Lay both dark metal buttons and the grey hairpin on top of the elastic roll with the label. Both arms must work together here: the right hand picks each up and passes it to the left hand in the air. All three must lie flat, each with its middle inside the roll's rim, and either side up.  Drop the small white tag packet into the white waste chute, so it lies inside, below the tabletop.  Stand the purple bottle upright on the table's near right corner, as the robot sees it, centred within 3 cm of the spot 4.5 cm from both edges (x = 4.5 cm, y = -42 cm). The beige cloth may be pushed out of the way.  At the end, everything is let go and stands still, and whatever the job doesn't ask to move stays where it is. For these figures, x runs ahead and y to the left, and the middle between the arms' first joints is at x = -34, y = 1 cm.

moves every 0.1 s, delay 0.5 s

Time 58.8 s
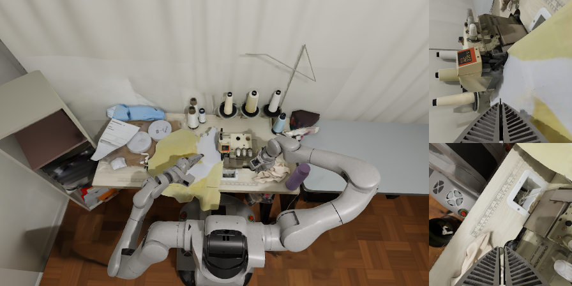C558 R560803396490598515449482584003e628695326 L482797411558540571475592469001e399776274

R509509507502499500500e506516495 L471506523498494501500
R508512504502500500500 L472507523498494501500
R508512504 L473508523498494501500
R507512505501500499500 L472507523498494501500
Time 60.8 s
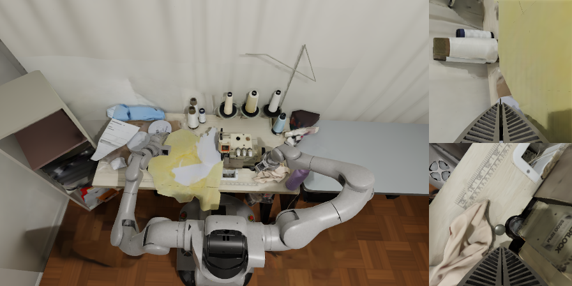C558 R573823407494597525446476581000e631708326 L429812456522552582488585449001e396775302

L487510513
L490508511
L494508509
L495507507
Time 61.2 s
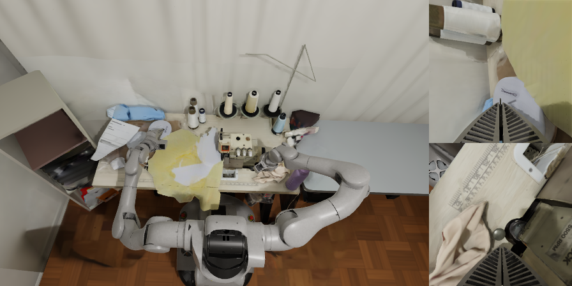C558 R572827408494597525446476581000e630710329 L421814464516554583490584447001e397774309

L496506506
L497505504
L498504504
L498504504
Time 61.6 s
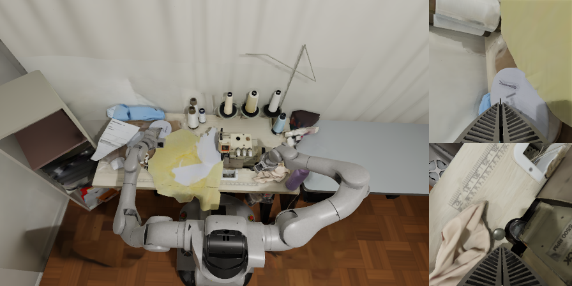C558 R572827408494597525446476581000e630710329 L417818469514554583491584447001e397773313

L498504503
L498504503
L499503502
hold
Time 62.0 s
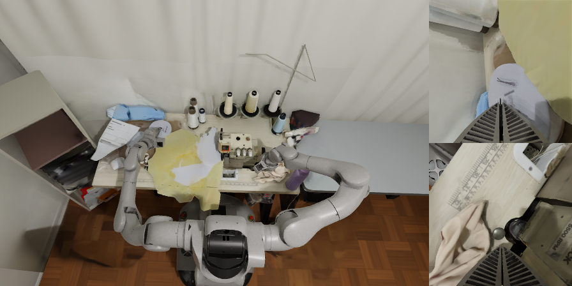C558 R572827408494597525446476581000e630710329 L415820471514554583491584447001e397773315

hold
hold
R495502497 L501500500499500501509
R491504494 L500499500499500501509
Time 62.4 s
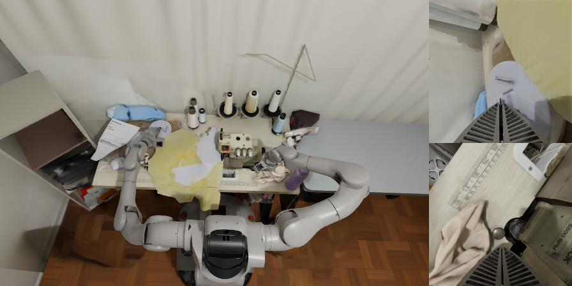C558 R572827408494597525446476581000e630710329 L415822472514554583491584447001e398772316

R492507493 L499498498500500500508
R496510495 L499498495
R499509497 L499498489
R500508497 L499498485
R500506498 L497494481
